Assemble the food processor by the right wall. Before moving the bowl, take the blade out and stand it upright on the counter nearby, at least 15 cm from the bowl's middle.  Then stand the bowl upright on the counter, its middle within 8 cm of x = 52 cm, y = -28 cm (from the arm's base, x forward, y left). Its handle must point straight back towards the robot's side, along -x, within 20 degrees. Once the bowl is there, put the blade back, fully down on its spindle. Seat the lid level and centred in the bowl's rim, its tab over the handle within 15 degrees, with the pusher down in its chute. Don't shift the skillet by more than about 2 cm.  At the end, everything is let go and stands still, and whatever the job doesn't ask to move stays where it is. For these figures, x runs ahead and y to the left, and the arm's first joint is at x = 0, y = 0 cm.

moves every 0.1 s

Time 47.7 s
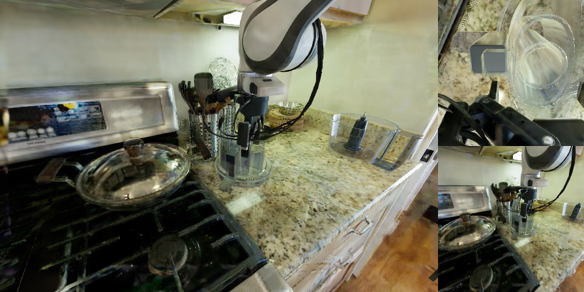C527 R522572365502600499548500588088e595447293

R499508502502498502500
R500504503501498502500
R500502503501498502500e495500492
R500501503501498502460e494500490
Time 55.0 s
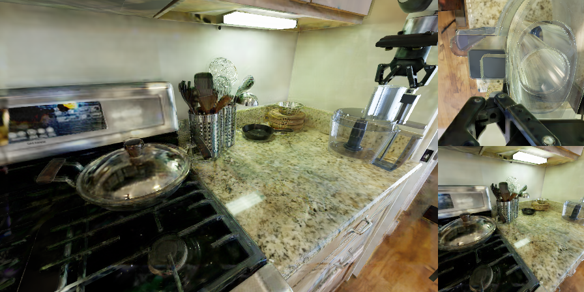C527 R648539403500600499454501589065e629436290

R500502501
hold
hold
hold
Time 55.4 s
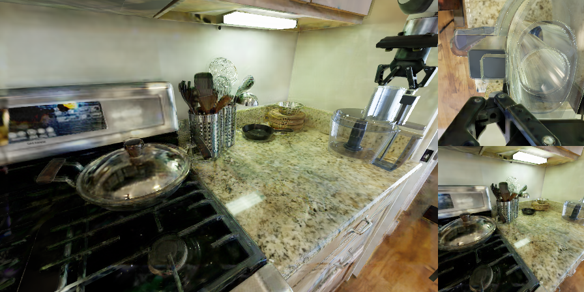C527 R648540403500600500454500589065e629436290

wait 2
R500503500
R500506500
R500509500
R501510499
R501510499
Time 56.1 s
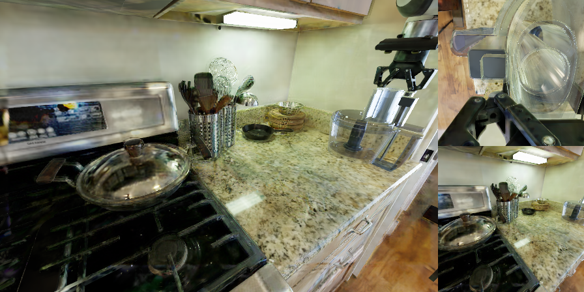C527 R647542403499600500454500589065e629436291

R501509500
R501507500
R501506500
R501505500
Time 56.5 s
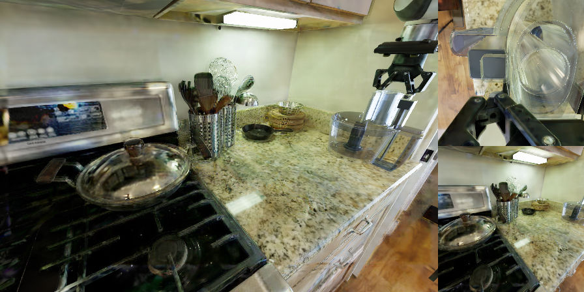C527 R647544403500600500454500589065e628436292

R501503500
R501502500500500499524
R501502499500500499524
R501502499500500499524
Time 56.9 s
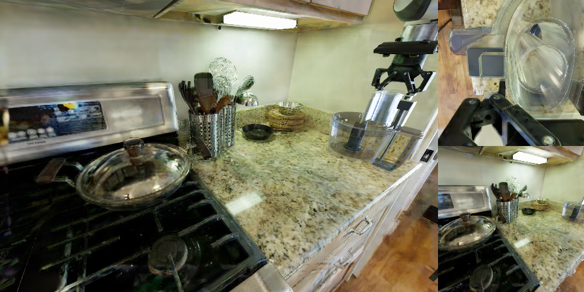C527 R647543404500600501454499589077e628436292

R501502498499500500516
R500495496499500500506
R500486496
R500468496
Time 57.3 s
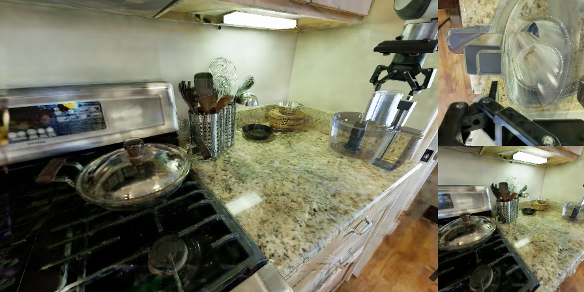C527 R647543404499600502454498589088e628436292

R499452494
R496443490
R492440487
R492452486
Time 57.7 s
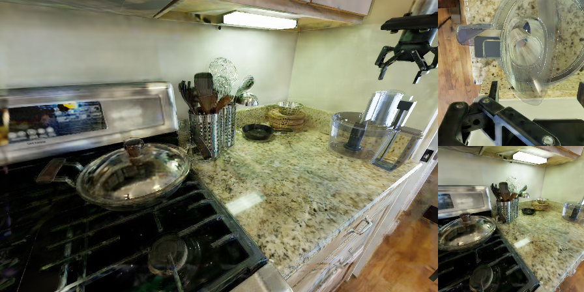C527 R647526405499600503453497588088e634434287

R492465486497501499500
R495482488497501498500
R497494490497501497500
R499500491497502497500
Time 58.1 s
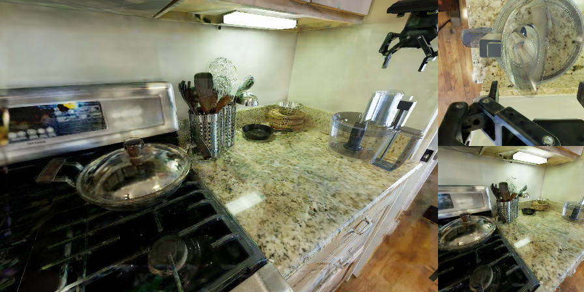C527 R645519404498600503452496588088e639434283

R499502492496502497500
R500502491496501497500
R500502492497501497500
R500501494498501497500
